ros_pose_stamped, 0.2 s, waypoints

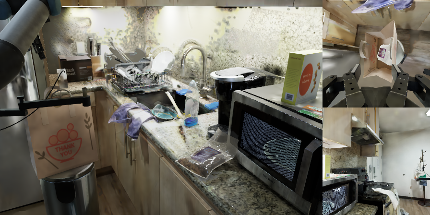R 94 793 394, 16 33 -93, 34 -90 -27, 57. Camera 262 -442 580, 27 89 -36, 96 -29 0
pose: {position: {x: 0.0940, y: 0.7931, z: 0.3940}, orientation: {x: -0.970, y: -0.156, z: -0.107, w: 0.154}}
gripper: {position: 0.0570}

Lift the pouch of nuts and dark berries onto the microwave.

pose: {position: {x: 0.1522, y: 0.7689, z: 0.4102}, orientation: {x: -0.974, y: -0.101, z: -0.108, w: 0.172}}
gripper: {position: 0.0569}
